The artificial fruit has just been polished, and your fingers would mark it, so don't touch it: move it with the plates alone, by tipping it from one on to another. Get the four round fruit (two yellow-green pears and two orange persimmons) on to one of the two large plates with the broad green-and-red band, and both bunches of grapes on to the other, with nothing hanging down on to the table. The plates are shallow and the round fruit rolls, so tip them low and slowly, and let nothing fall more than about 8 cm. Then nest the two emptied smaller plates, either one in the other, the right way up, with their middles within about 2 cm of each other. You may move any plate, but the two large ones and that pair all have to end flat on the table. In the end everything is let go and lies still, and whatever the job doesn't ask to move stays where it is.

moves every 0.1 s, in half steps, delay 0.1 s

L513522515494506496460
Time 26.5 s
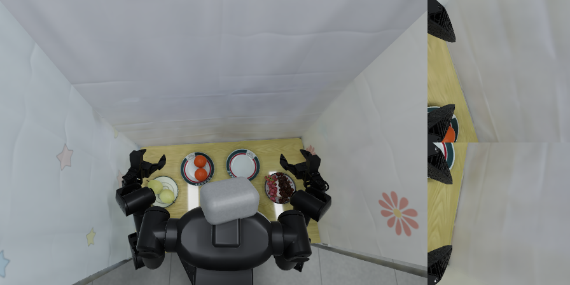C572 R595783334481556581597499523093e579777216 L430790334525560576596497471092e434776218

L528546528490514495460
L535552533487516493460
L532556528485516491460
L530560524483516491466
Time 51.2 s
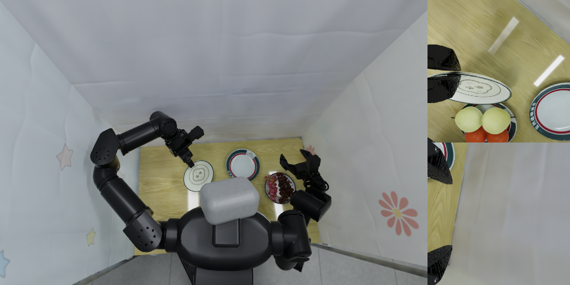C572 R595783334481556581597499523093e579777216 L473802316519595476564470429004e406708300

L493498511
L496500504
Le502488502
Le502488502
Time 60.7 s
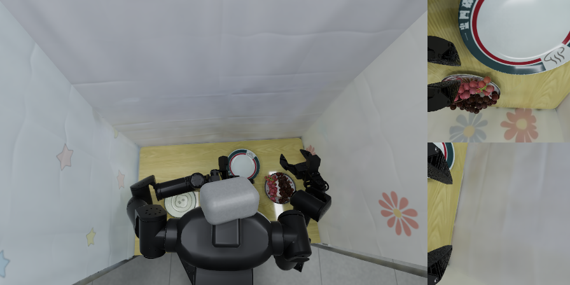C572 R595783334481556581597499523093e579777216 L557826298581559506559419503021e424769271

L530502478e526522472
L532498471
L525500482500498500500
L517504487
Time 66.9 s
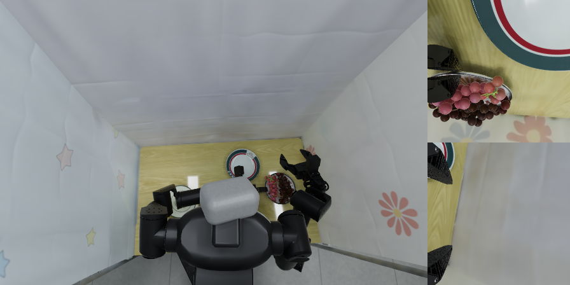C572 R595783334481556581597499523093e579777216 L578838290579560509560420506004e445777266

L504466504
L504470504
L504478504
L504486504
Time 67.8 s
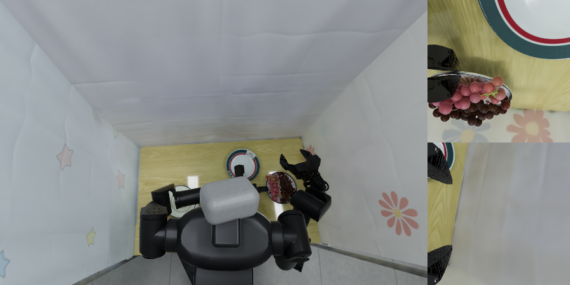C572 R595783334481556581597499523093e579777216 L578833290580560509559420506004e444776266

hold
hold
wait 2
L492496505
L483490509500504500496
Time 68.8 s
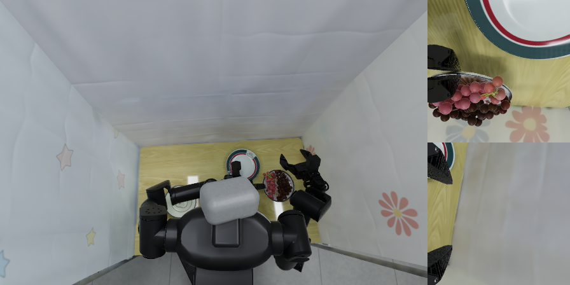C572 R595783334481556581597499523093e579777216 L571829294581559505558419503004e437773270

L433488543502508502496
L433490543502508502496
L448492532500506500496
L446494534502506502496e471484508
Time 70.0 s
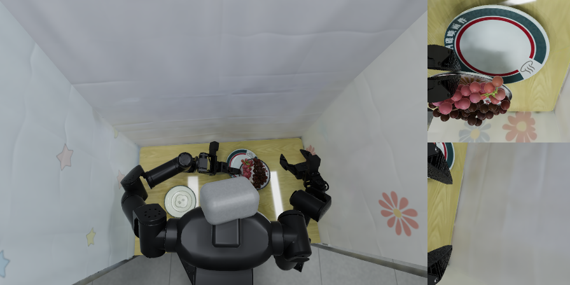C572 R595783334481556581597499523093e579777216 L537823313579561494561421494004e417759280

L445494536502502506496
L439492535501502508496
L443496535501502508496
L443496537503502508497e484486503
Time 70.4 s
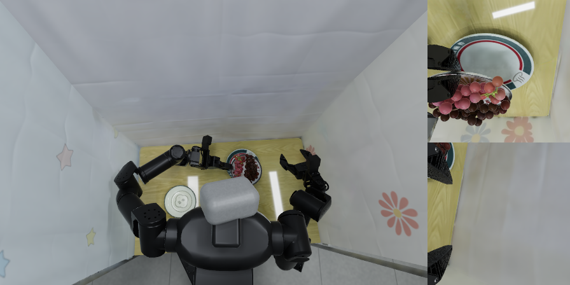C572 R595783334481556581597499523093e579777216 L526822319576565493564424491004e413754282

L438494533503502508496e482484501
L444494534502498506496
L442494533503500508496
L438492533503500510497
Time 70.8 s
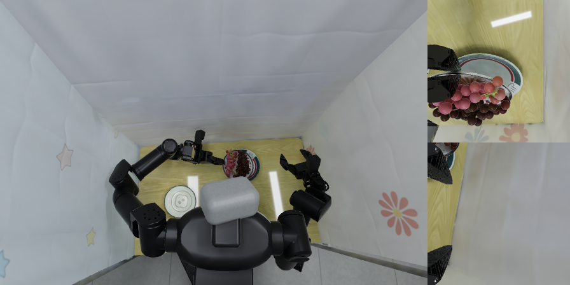C572 R595783334481556581597499523093e579777216 L517820324573568493567427489004e410751283

L443496535503498508496
L444496530503498508496
L446498526503500510496
L450496528503500508496
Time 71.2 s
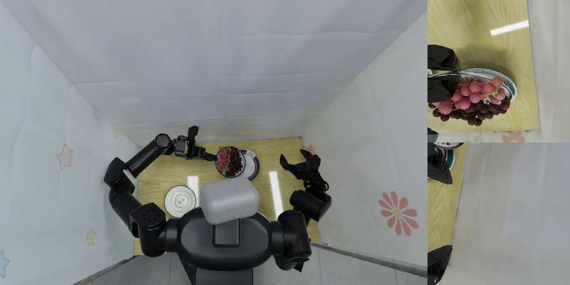C572 R595783334481556581597499523093e579777216 L505819330568573494572432487004e407747285

L464496523500498506497
L469500518500498506497
L473502514
L475504512500498504497
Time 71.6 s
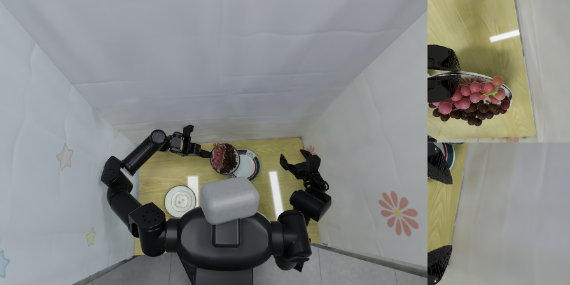C572 R595783334481556581597499523093e579777216 L500818333566575495574434487004e405744285

L477504510
L483504507500498504497
L483504509
L485502507
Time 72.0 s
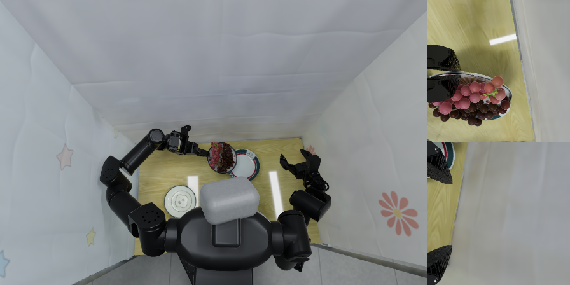C572 R595783334481556581597499523093e579777216 L496819335565576495575435487004e405743286

L485502507500500504497
L485502507
L488502505e500506496
L492504503e500508494
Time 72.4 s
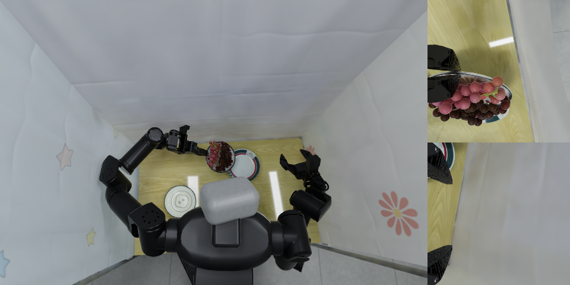C572 R595783334481556581597499523093e579777216 L494819336564577496576437487004e405743286

L498504500
hold
hold
hold
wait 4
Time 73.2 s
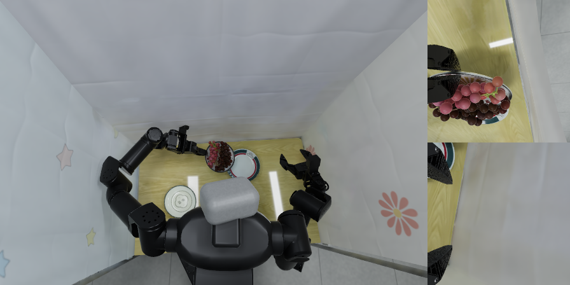C572 R595783334481556581597499523093e579777216 L494819336563577496576437487004e405744286

L516496497505500508497
L531492492507500515496
L547488484507502515497
L547492484505504518496
L545494484505502518497
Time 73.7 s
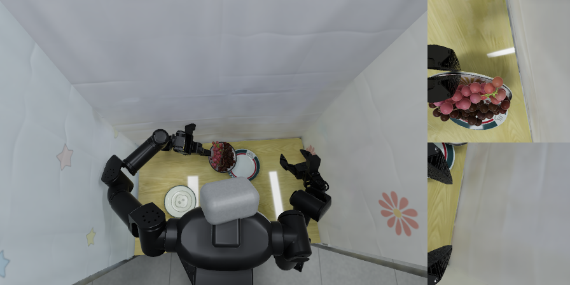C572 R595783334481556581597499523093e579777216 L500819335552585499584448485004e407745287

L547492488507502517497
L545492486505502518497
L547490486505502518497
L543482489508502519496
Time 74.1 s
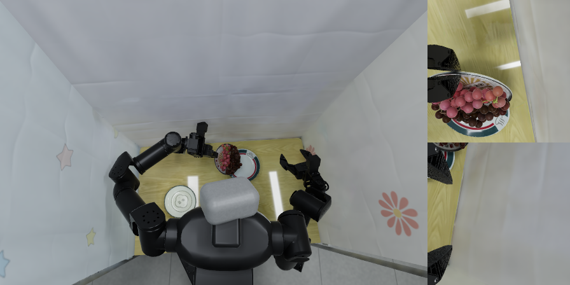C572 R595783334481556581597499523093e579777216 L507818333541591502590460484004e413747290

L539472489508502521496
L537466491508502523497
L539466491508504523497
L533472491507504517497
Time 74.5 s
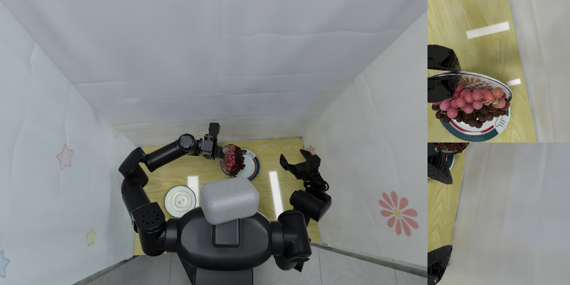C572 R595783334481556581597499523093e579777216 L513814331525597507596477482004e421748295

L524480494505502514496
L516484497505500514497e525466534
L518484499505500514497e527456538
L512484501507502517496
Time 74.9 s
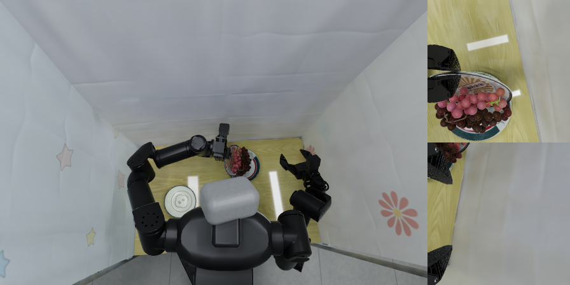C572 R595783334481556581597499523093e579777216 L518810330514599509597487482004e429745300

L514486497505502518497
L518488497505502516497
L518488499505500514496e537456531
L516488499505500516496e537440535
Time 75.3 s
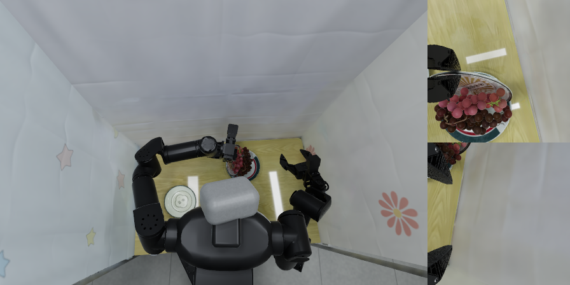C572 R595783334481556581597499523093e579777216 L521807328503599512598499481004e436740305

L512488503507502517497
L496492506507502511496
L481496510504500506496e495460514
L471498510502500506496e485454513
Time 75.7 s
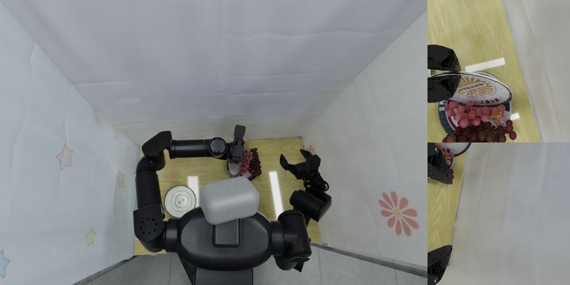C572 R595783334481556581597499523093e579777216 L523805328496599514598507480004e442732310

L469496514504500506497
L471498510502500506496
L473498508e489462507
L473496510502500504497e489452509
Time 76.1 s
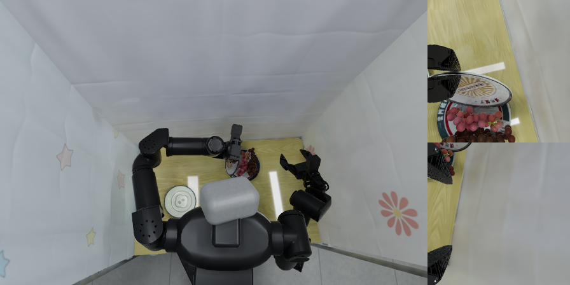C572 R595783334481556581597499523093e579777216 L518805329493599515597510480004e439726312

L467494517504500506497
L467492513
L467488511502500500497
L467484513502500498497e470450500
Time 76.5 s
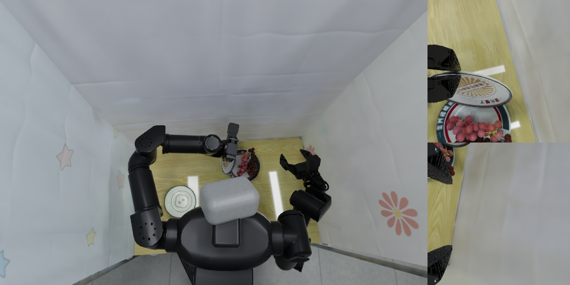C572 R595783334481556581597499523093e579777216 L512803331491598516597512480004e435718312

L467480513500500496496e472440500
L461478519
L461484513
L461478511499500492497
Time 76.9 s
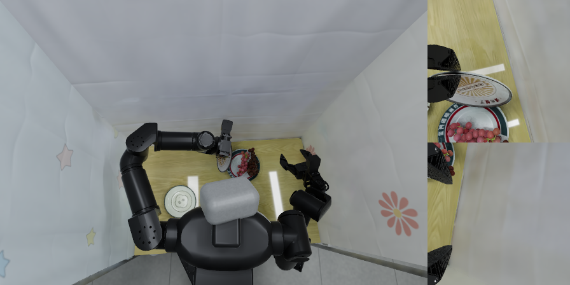C572 R595783334481556581597499523093e579777216 L506800333493599515597510480004e428711311

L455468514497500484497e434466477
L461472517499498488497e446468480
L471482514502498496497
L482494503500500496497
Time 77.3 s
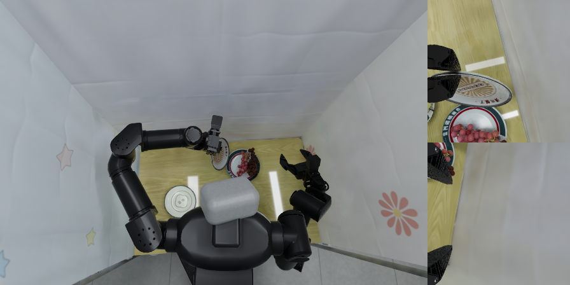C572 R595783334481556581597499523093e579777216 L500795335501599513598502480004e420707308

L486494503
L486494505500500498497
L489492507500500496497
L487492507
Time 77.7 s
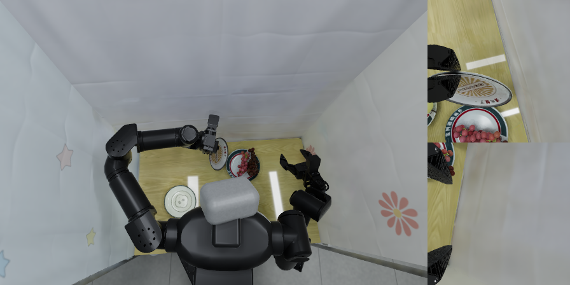C572 R595783334481556581597499523093e579777216 L498794335504599512598499480004e417707307

L489494507502498498497
L494496504
L496498504
L498498504
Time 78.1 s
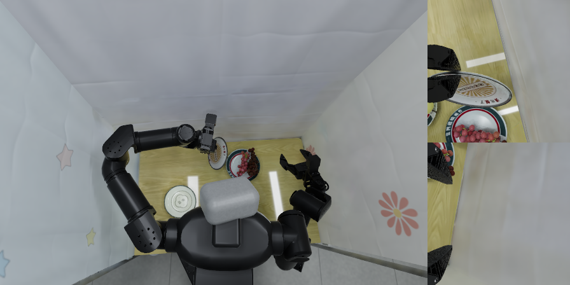C572 R595783334481556581597499523093e579777216 L496794335505599512598497480004e415706306

L496498504
L496498502
hold
hold
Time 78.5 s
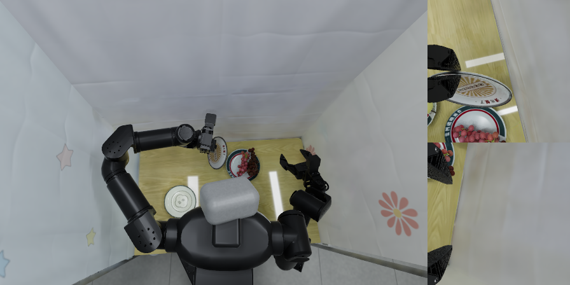C572 R595783334481556581597499523093e579777216 L496793336505599513598498480004e414706305

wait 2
L491500493498510494497
L485500483497520488497
L474500480495524486497
L472502476493528485497
L470504478491530485497
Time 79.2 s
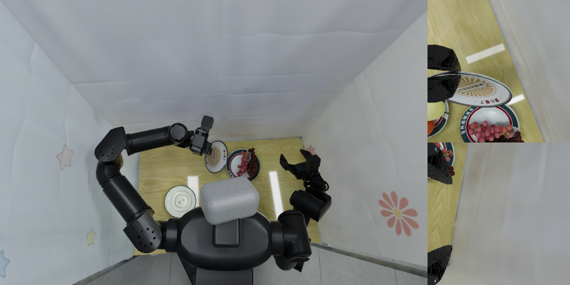C572 R595783334481556581597499523093e579777216 L492794330517598507592487462004e408706301

L468506480491528485497
L470510480489528485496
L470512478487528485497
L472512480487528485497
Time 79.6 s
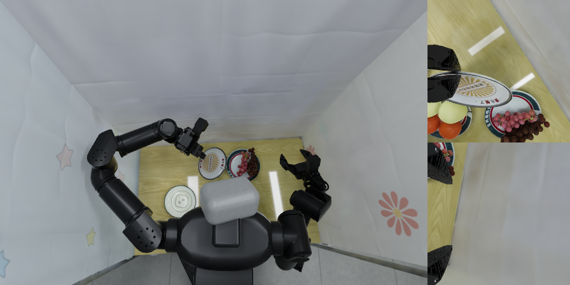C572 R595783334481556581597499523093e579777216 L487795326527596496580475446004e404707298

L474512478487528485497
L476514478485528487496
L478514476483528487497
L480514473481528487497
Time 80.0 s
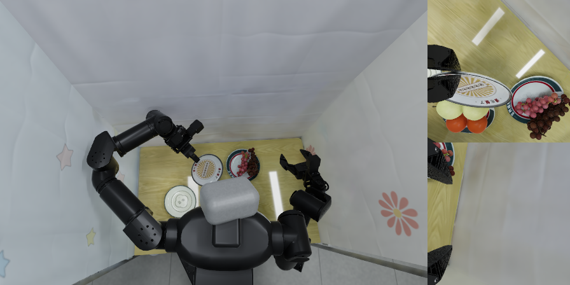C572 R595783334481556581597499523093e579777216 L481798321534592479563462433004e404711298

L482516471481528487497
L484518469481528489497
L481518463479528490497e509494509
L477522460477530492497e513482511
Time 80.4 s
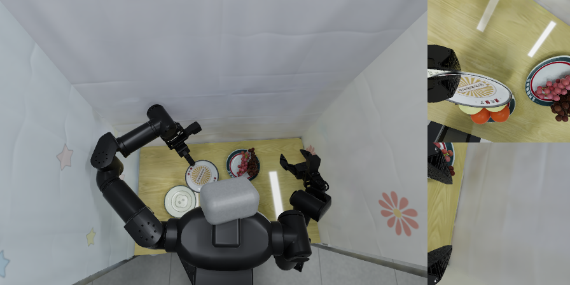C572 R595783334481556581597499523093e579777216 L476801316535585460545448428004e406715299

L467528460478530496497
L469532456478530496497
L465534457476528496497
L460536455476528498497
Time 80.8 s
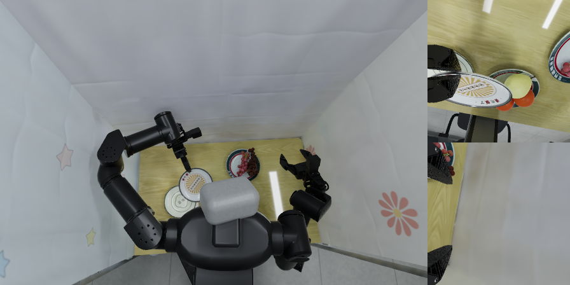C572 R595783334481556581597499523093e579777216 L471806308529575441525434429004e409714301

L456540453476528500497
L456544451478524502497
L456548451480520502497
L463540457484518501497
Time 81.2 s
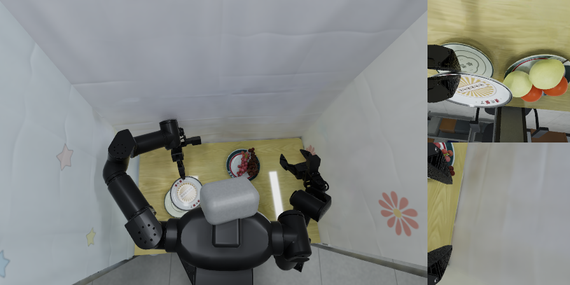C572 R595783334481556581597499523093e579777216 L461814299515563424510423437004e413718303

L467548462490514501497
L471556468494510500497
L471556468496508502497
L482534479498506502497
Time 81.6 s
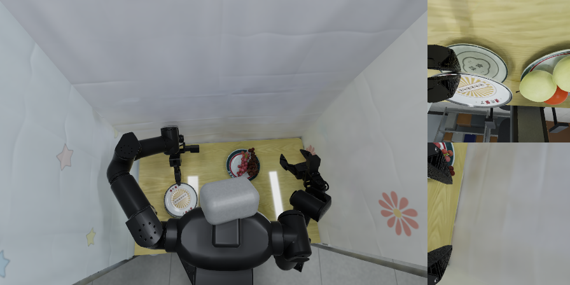C572 R595783334481556581597499523093e579777216 L456823293509561421505420440004e414723303

L495530488e506530494
L500534498e510534493
L504534494
L504528496
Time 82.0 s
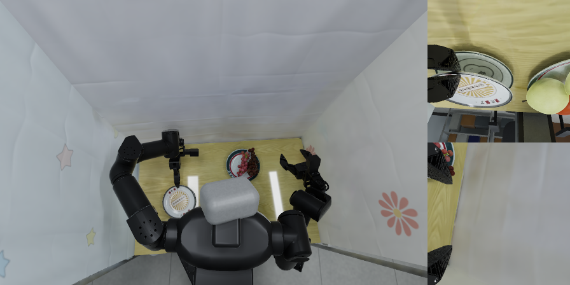C572 R595783334481556581597499523093e579777216 L454831292507560421505420440004e415728302

L502518496
L502514496
L502514498
L502514498
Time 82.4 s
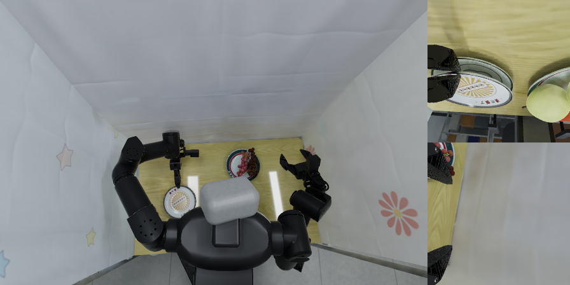C572 R595783334481556581597499523093e579777216 L454833292507560420505420440004e417731302

L500514498
L500510498
L502500496498500500514
L502492494498500500506
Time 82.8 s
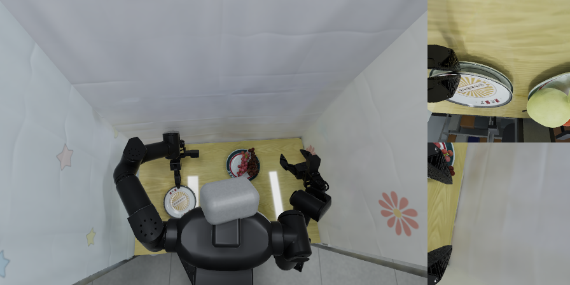C572 R595783334481556581597499523093e579777216 L454835292507560420505420440004e418732302

L502492494
L502496496
hold
hold
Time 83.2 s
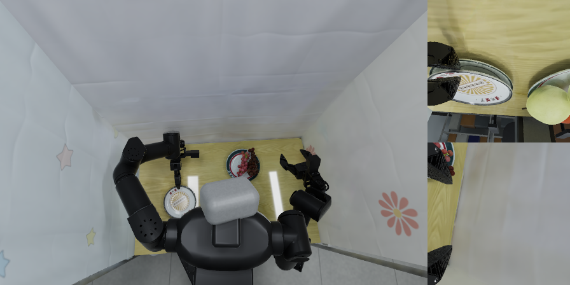C572 R595783334481556581597499523093e579777216 L454834291507560420505420440010e417731302

hold
L500496496516500501508
L500490496532500502508
L504484496534500501510
L504488496536500501507
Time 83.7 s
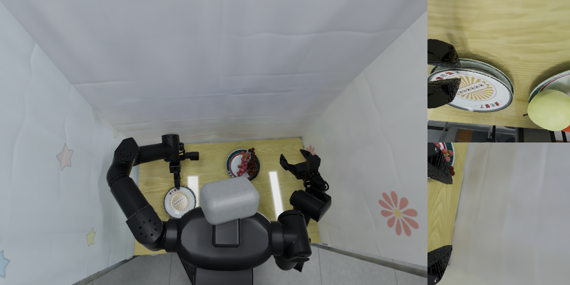C572 R595783334481556581597499523093e579777216 L454834291506574433507432427017e410727299

L504492500532500502500
L504492504528502500500
L503492516516502499500
L500490522
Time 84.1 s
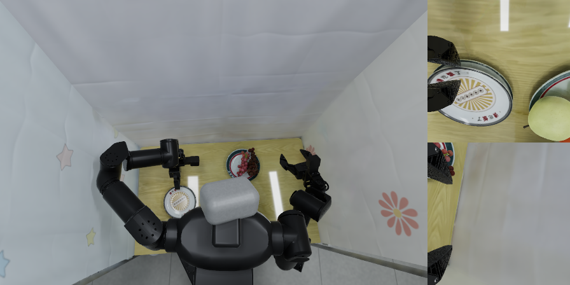C572 R595783334481556581597499523093e579777216 L454833292504585447507447415021e404723295

L497476536490500499500
L497462540480500500500
L495444542476498500500e524488522
L495430535472498498500e521488518
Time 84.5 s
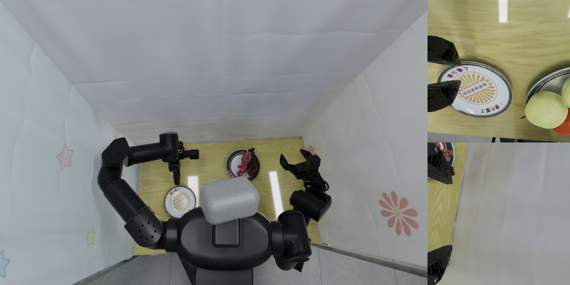C572 R595783334481556581597499523093e579777216 L454824298505577436506436423021e406720298

L497426536486500499500
L497426538
L498428530
L496434526
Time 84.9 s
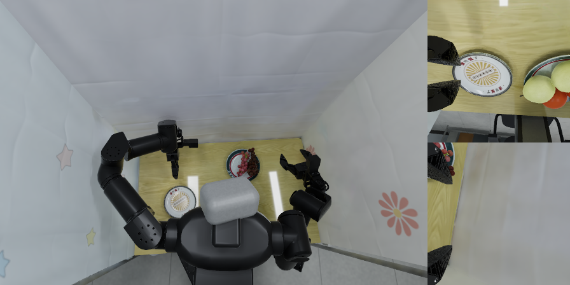C572 R595783334481556581597499523093e579777216 L454809304506573431505431428021e407714300

L495462516
L499488508
L498500498
hold
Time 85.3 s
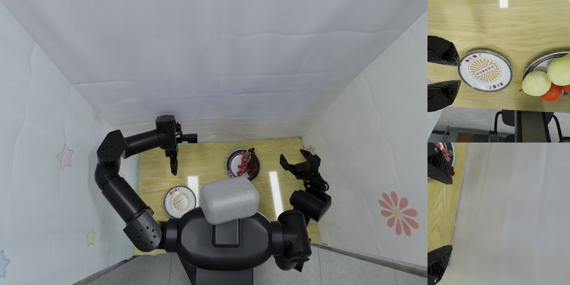C572 R595783334481556581597499523093e579777216 L453804306506573432505432427021e407711300

hold
hold
hold
hold
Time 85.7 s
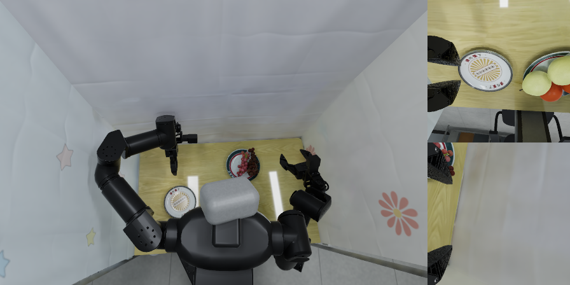C572 R595783334481556581597499523093e579777216 L453804306506573432505432427021e407711300

hold
hold
hold
hold
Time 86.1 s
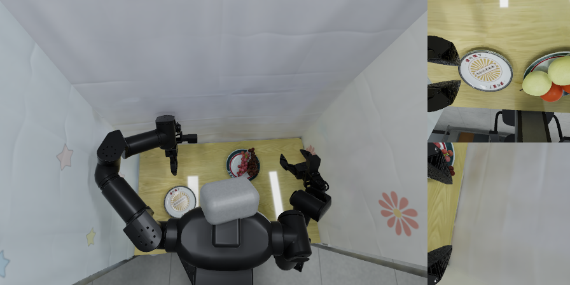C572 R595783334481556581597499523093e579777216 L453804306506573432505432427021e407711300

hold
hold
hold
hold
